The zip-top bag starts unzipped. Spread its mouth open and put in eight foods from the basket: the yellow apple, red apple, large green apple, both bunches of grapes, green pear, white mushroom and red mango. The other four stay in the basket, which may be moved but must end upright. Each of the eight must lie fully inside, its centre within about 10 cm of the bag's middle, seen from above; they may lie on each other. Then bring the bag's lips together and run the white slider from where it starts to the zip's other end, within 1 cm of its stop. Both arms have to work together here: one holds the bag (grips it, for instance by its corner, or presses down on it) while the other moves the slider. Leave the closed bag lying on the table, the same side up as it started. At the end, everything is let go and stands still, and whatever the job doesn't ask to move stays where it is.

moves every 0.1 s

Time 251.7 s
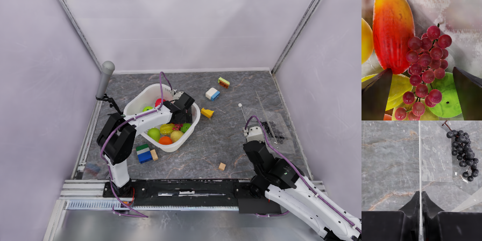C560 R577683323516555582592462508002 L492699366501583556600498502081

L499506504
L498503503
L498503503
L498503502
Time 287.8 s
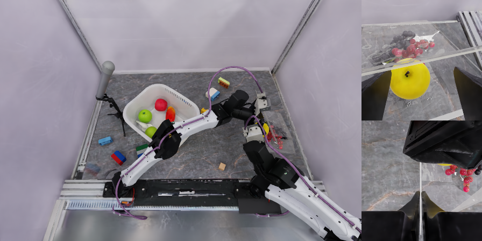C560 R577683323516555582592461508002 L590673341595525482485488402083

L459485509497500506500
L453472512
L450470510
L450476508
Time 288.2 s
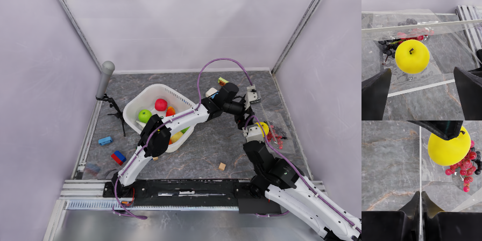C560 R577683323516555582592461509002 L577665345595527485488485402083

L452486505502503502500
L453493504503504503500
L464498503503504503500
L462502503504505508500
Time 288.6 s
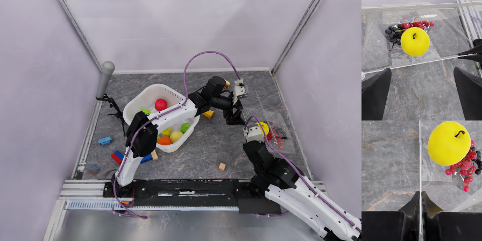C560 R577683323516555582592462508002 L564660348595528485488488401083

L458505504506506512500
L451508504508506516500
L461505502506505513500
L459498503508506512500
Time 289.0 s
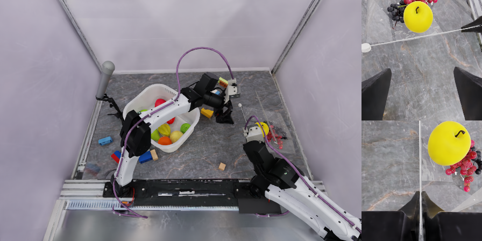C560 R577683323516555582592462508002 L553663350590540485487491401083

L458495503509506512500
L451496506510506515500
L459496505508505512500
L457497506508504513500
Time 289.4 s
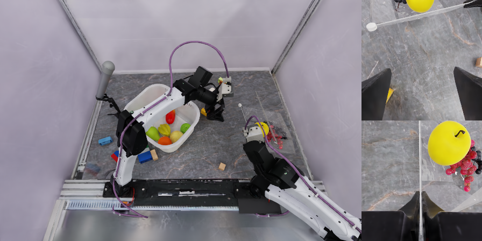C560 R577683323516555582592462508002 L543661353585550485484498401083

L454500504508505515500
L448501505509505517500
L458499504508504513500
L455500504508504514500
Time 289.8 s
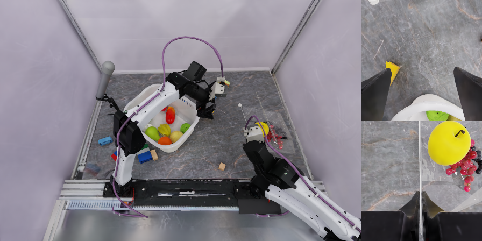C560 R577683323516555582592462508002 L532661356578561488482504402083

L453501503508505515500
L447499505509505517500
L457498504507504513500
L455498504507504514500
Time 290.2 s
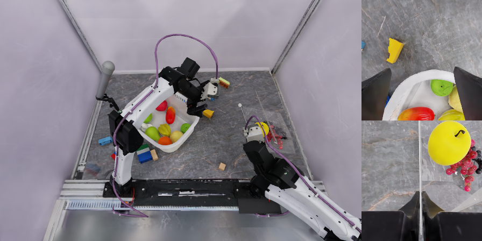C560 R577683323516555582592462508002 L521661359570571491479509403083

L453498503507505515500
L447498504509506517500
L457498503506505513500
L454499502506505514500
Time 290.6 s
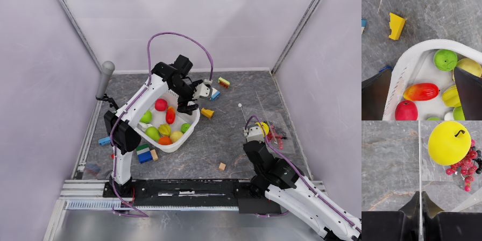C560 R577683323516555582592462508002 L510661362561579496475514404083

L453498502507505515500
L447498504508506517500
L457497502506504513500
L455500502506505514500
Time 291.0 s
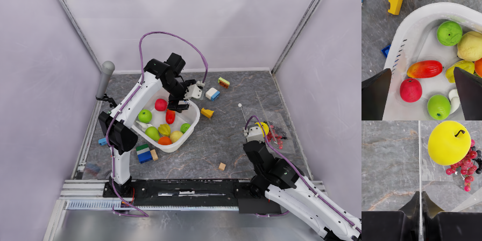C560 R577683323516555582592462508002 L498660365551586501471519406083

L454503502507505516500
L449507502507506518500
L443515502503505521500
L442521503500505523500
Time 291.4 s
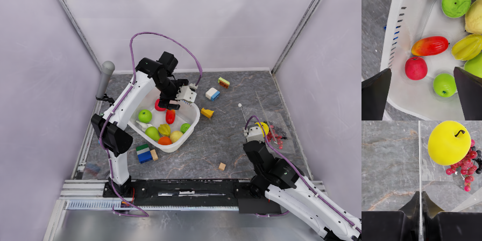C560 R577683323516555582592462508002 L487659368541591509466525409083

L445525502497505523500
L446531500495505524500
L447534499493506525500
L448535498492505525500
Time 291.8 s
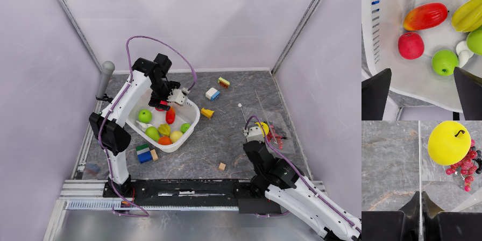C560 R577683323516555582592462508002 L475663371526596511461521410083

L448536499492505525500
L448539499491505525500
L451540499490505525500
L462533498491505520500
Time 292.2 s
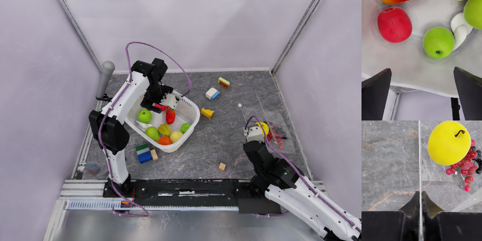C560 R577683323516555582592462508002 L461670373506599510456511411083

L467530499492504517500
L471529498492504515500
L472528498491503514500
L474526498492503513500
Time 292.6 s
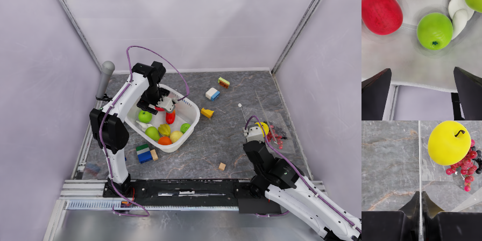C560 R577683323516555582592462508002 L455673374496599509454507412083

L478525497491503512500
L480525495491503511500
L481524494491503511500
L481524494491503510500
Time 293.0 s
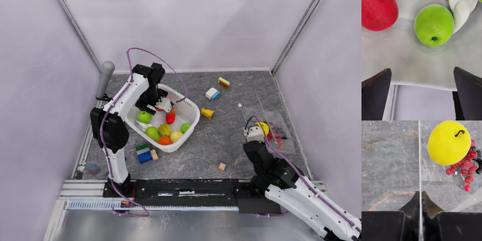C560 R577683323516555582592462508002 L452676375491599510453504412083

L482523493490502510500
L482522494491502509500
L485521493491502508500
L487520492490502507500
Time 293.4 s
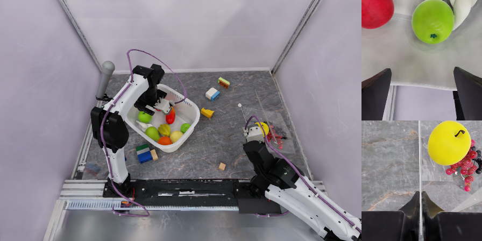C560 R577683323516555582592462508002 L450677376488599510452503412083

L489518491490502506500
L490518491490502506500
L490517491490502506500
L490517491490502506500
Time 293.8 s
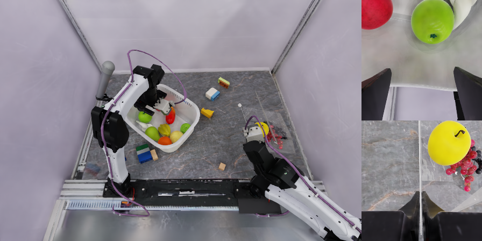C560 R577683323516555582592462508002 L449678376486599509452501412083

L491515491491501505500
L493510491493501504500
L496503491496501502500
L498500494
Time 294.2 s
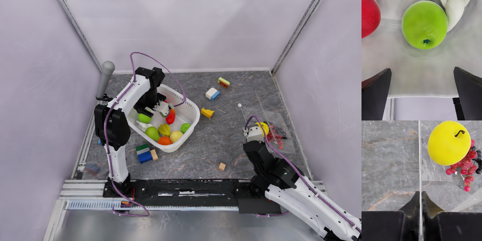C560 R577683323516555582592462508002 L447682375483598502451493413083

L500499497
L501497499
L501497500
L501497500
L501497500
L501497500
L501497500
L501497500
L501497501
L501497501
L498512501
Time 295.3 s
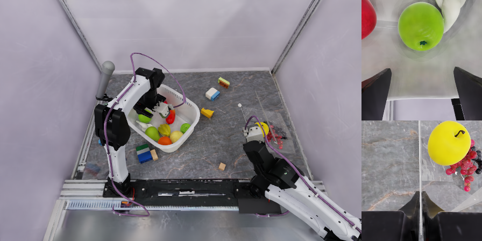C560 R577683323516555582592462508002 L447682374482598501451492413083

L495527501
L494530502
L495532508
L497527512504499498500
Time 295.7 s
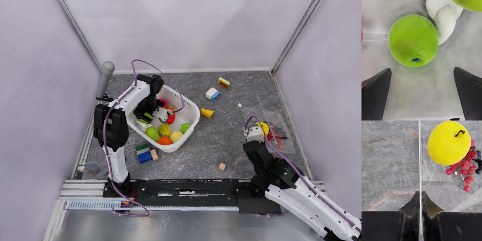C560 R577683323516555582592462508002 L445691371481598499451490413083

L498523512504499498500
L499522510503500499500
L499520510503500499500
L499520508
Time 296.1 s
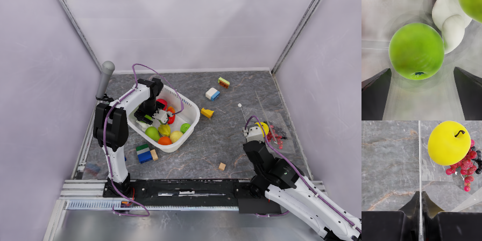C560 R577683323516555582592462508002 L444696372482598501451492413083

L499518507
L499514507
L499514506
L498515505
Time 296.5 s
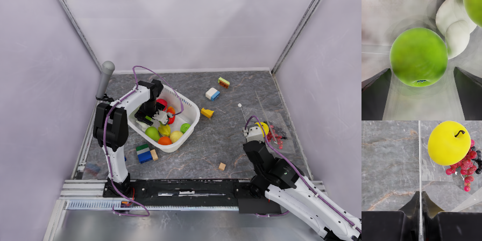C560 R577683323516555582592462508002 L444698373483598502451493413083

L498517504
L498518504
L498516505
L498514504
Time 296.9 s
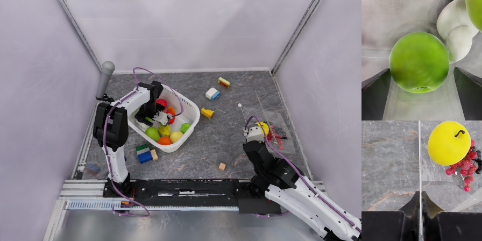C560 R577683323516555582592462508002 L444700373483598503451494413083

L499512504
L498512503
L499511503
L499511503
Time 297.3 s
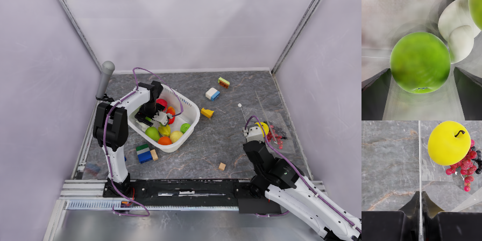C560 R577683323516555582592462508002 L444701373483598503451494413083

L499511502
L499509502
L499504501
hold
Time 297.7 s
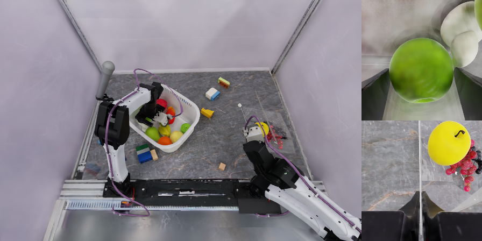C560 R577683323516555582592462508002 L443704374482598501451492413083

hold
hold
hold
hold
hold
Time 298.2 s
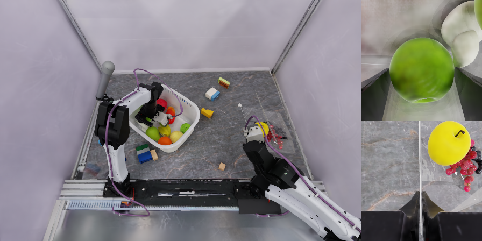C560 R577683323516555582592462508002 L443704374482598501451493413083

L500499500500500500460
L500499500500500500460
L500499500500500500460
L500499500500500500460
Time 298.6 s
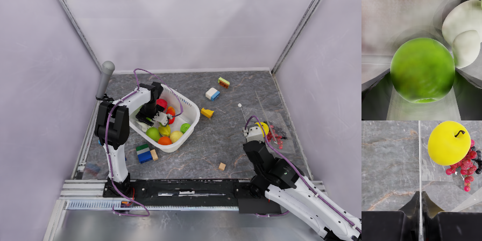C560 R577683323516555582592462508002 L443704374483598502451493413074

L500499500500500500460
L500499500500500500460
L505486498
L510472495
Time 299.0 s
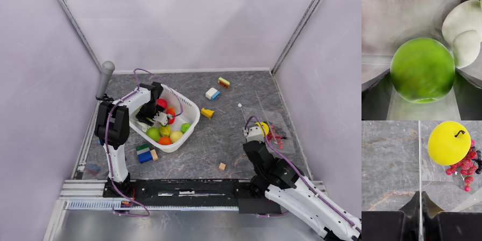C560 R577683323516555582592462508002 L443703373482598501451492413074

L515455492
L519439492
L526428488503499498490
L528422483503498496490
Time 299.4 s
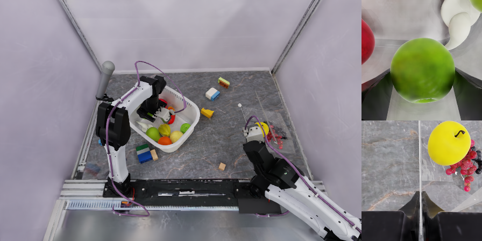C560 R577683323516555582592462508002 L449690374483598502450493414074

L533429479503497489490
L538439478503496481490
L543450476503495475490
L549455478504495472490
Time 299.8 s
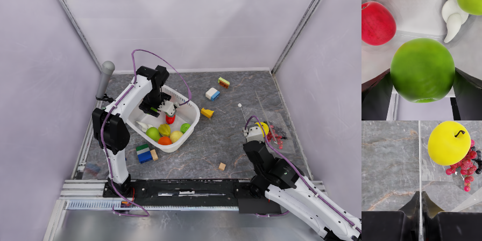C560 R577683323516555582592462508002 L457676371494600506450502413074

L555455481505496470490
L560454483506496468490
L560455485506496468490
L559457487507496468490
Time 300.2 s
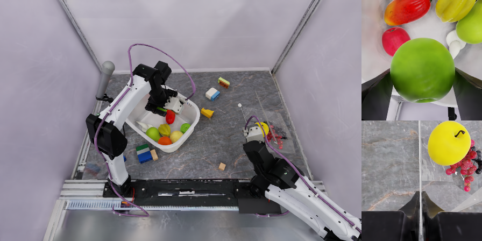C560 R577683323516555582592462508002 L471667365519598508455516412074

L550462492507496472490
L551464493504496474490
L553468491499496476490
L551472491497496478490
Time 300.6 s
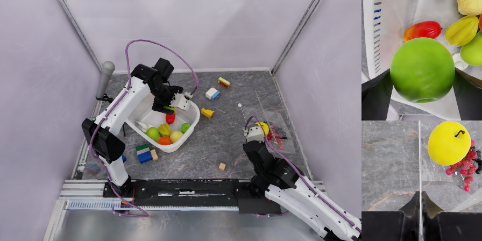C560 R577683323516555582592462508002 L482660363536592512462526411074

L557473491494497478490
L558479491489496479490
L558483491487497481490
L558486486484497481490
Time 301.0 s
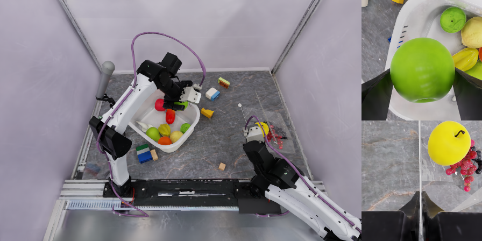C560 R577683323516555582592462508002 L496656363550586508469526409074

L557486481482497482490
L555484479482497482490
L557482479482497482490
L557483478481498482490
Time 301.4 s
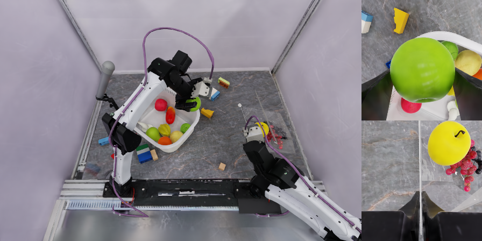C560 R577683323516555582592462508002 L508655361559581499473519405074

L555483479482498482490
L555483478481498482490
L556483478481498482490
L557480481483498481490
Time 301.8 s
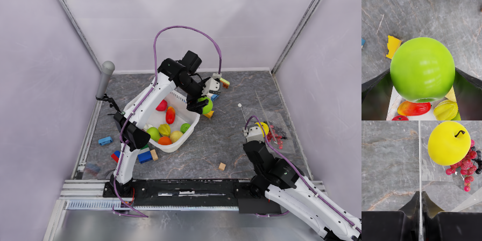C560 R577683323516555582592462508002 L523654357568572489479505402074

L559482482484498480490
L560485481483498479490
L558485484485499479490
L558493484487499478490
